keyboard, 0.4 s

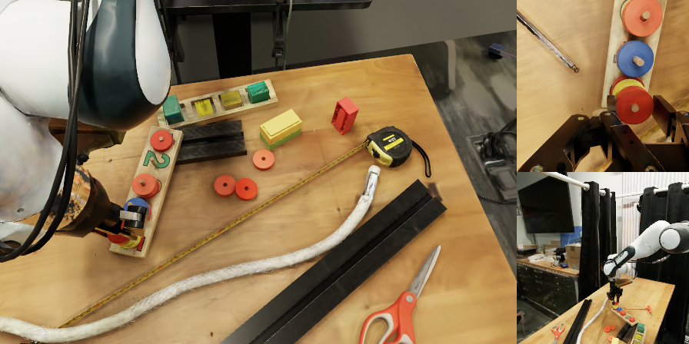R -193 536 184, 8 99 11, 99 -7 -10, 36. Camera 601, 0 89 46, 100 0 0

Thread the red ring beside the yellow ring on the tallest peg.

> w1 x35
